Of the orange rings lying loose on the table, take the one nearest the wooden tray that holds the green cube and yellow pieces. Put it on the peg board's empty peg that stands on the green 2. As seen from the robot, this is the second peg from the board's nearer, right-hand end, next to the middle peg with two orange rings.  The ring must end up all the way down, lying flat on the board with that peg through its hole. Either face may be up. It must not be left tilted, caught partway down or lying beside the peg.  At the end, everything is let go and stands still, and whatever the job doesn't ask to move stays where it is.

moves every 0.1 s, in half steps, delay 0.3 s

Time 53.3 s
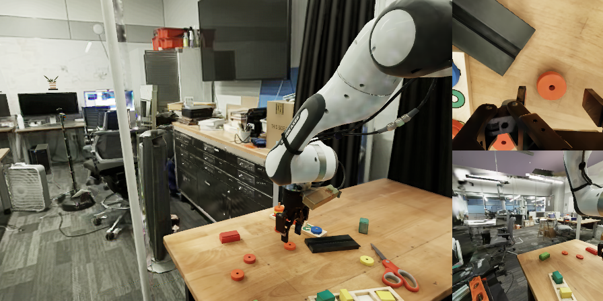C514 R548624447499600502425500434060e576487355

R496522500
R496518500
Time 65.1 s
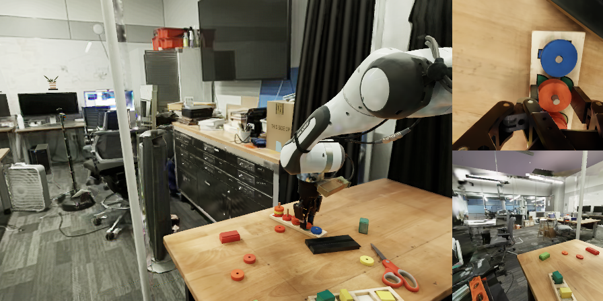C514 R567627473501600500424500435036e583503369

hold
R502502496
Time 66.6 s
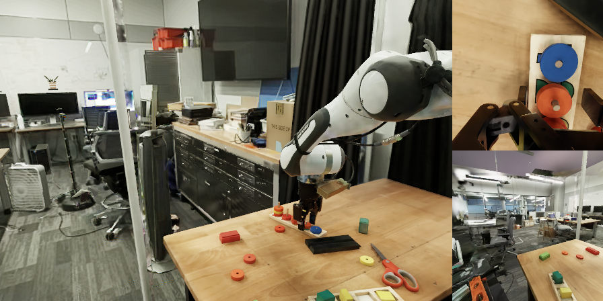C514 R568628473500600499424500435058e583504370

R500492498
R500496496
R500500494
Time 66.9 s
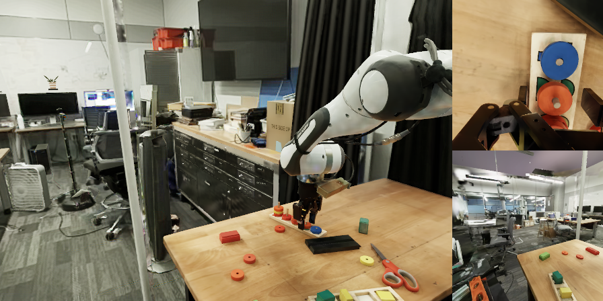C514 R568628473500600500424500435057e583504370

R500474494
R500446494
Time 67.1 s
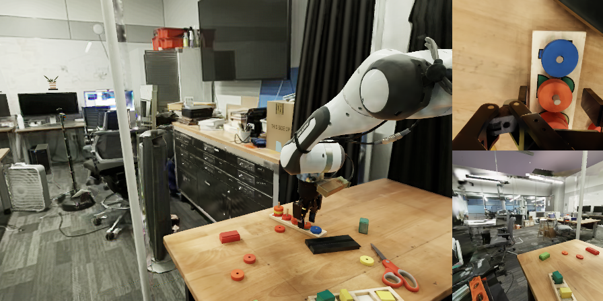C514 R567627474500600500424500435057e583504370

R500402494498500498524
R501368490496500498524
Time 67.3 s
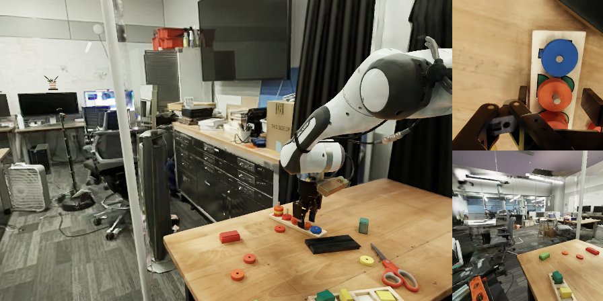C514 R567627474500600500424500435057e583503369

R503392488496500498521
R507432486496500496512
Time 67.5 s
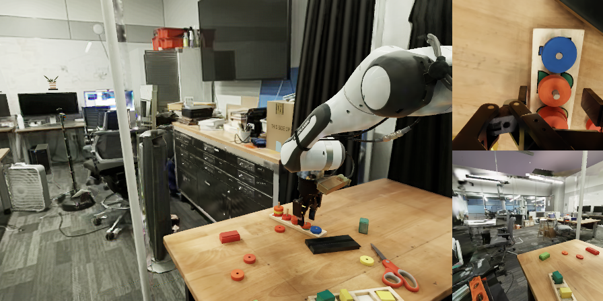C514 R567625474500600501424501435057e583503369

R511476485496500496500
R511506485494500494500
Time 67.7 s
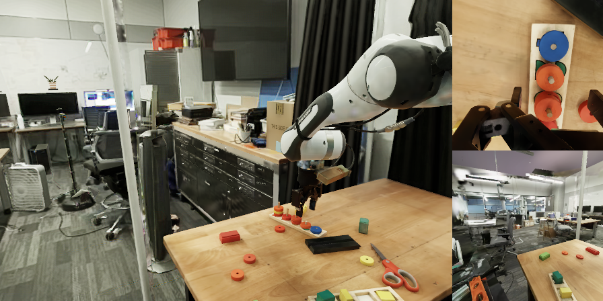C514 R566614475499600501424500435073e584498366

R511514487494500494500
R511510493496500494500
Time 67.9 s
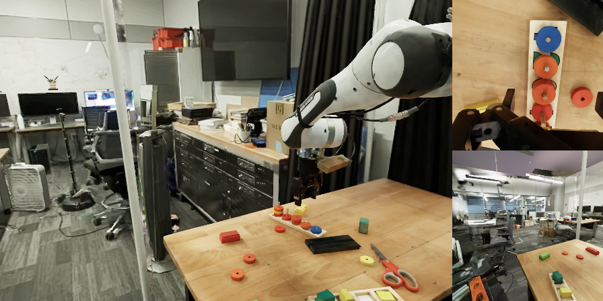C514 R566607475498600502424500435081e584495364

R508504499
R506502502
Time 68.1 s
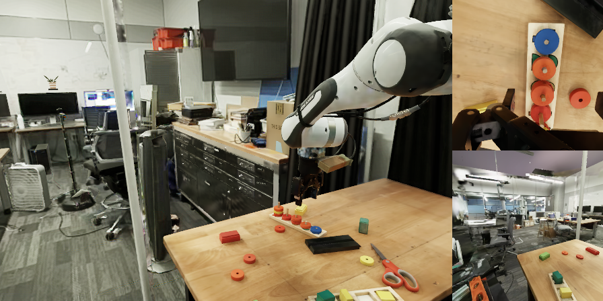C514 R566607474498600501424499435081e584494364

R504500504
R502500504
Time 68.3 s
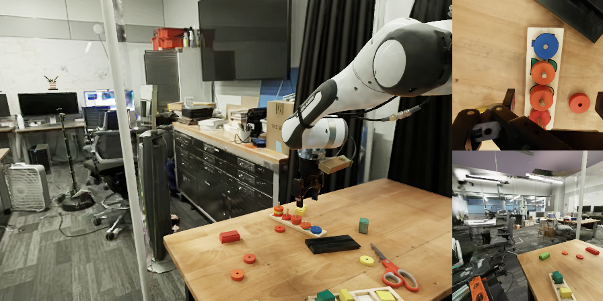C514 R567608473499600500425500434081e584494364

R500500506
R500500506
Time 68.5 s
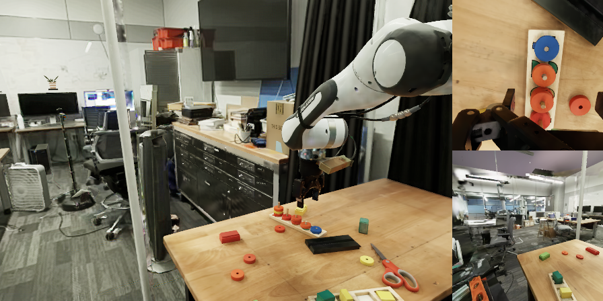C514 R567608472500600500425500434081e584494364

R500500506
R500500506
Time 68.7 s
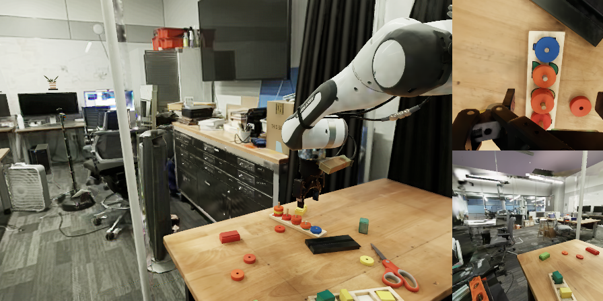C514 R568608472501600500424500434081e584494364

R500500504
hold
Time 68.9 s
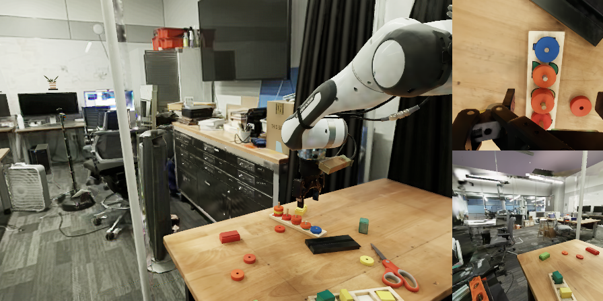C514 R568608472501600500424501435081e584494364

hold
hold
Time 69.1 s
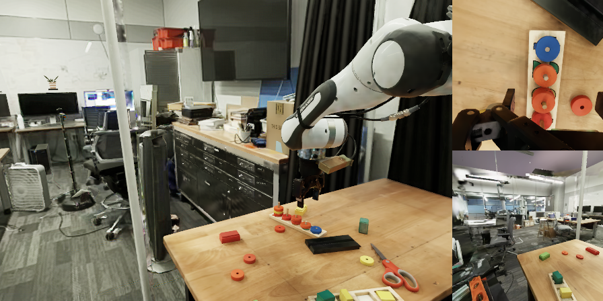C514 R568608473501600500424501435081e584494364

hold
hold
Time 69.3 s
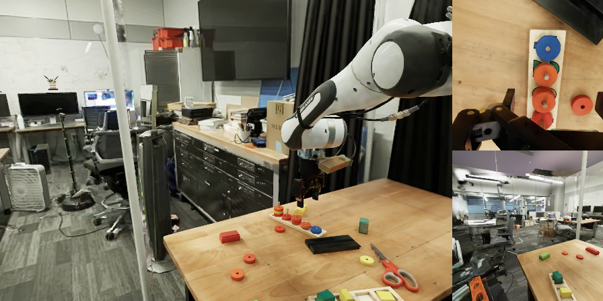C514 R567608473501600500424501435081e584495364

hold
hold
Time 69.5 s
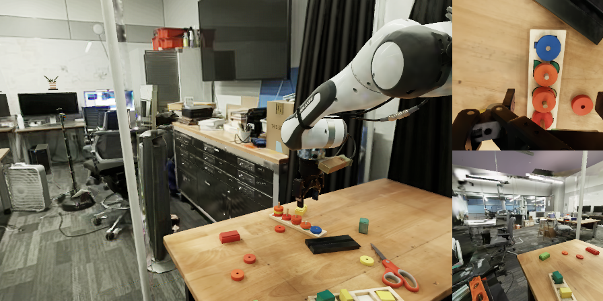C514 R567608473501600500424501435081e584495364

hold
hold
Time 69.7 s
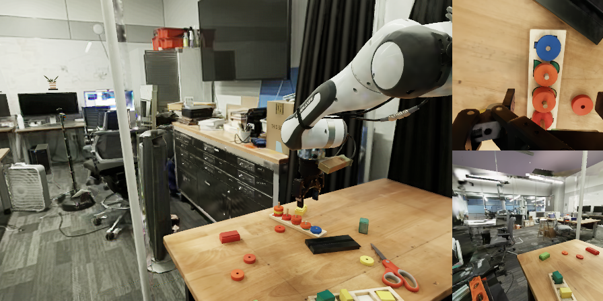C514 R567608473501600500424501435081e584495364

hold
hold
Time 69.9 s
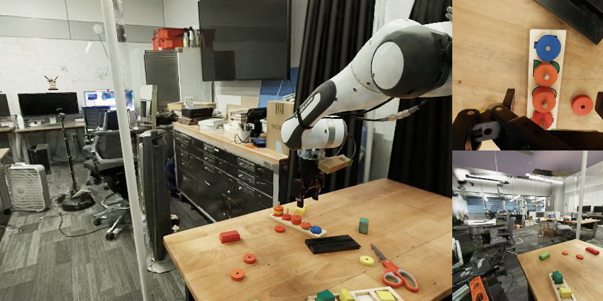C514 R567608473501600500424501435081e584495364

hold
hold
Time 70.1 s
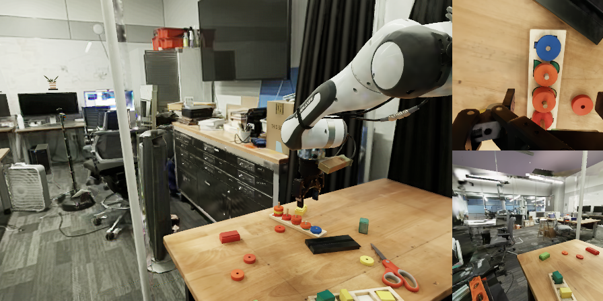C514 R567608473501600500424501435081e584495364

hold
hold
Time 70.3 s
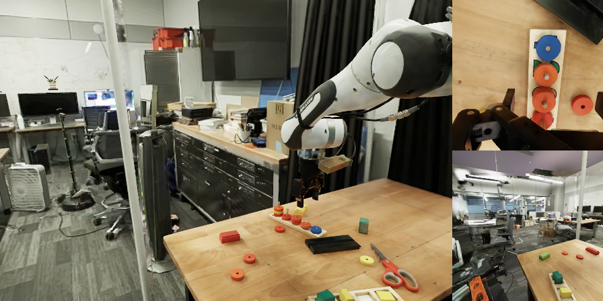C514 R567608473501600500424501435081e584495364

done
